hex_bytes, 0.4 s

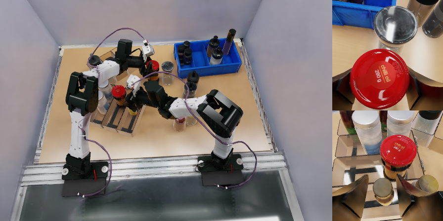R -182 813 479, -90 24 35, 36 -1 93, 47. L -62 848 683, 90 37 22, 26 -5 -96, 66. Camera 955, 0 89 46, 100 0 0

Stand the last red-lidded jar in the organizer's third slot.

8578077978058127FB740CA199D5508CA80B7DC6DD
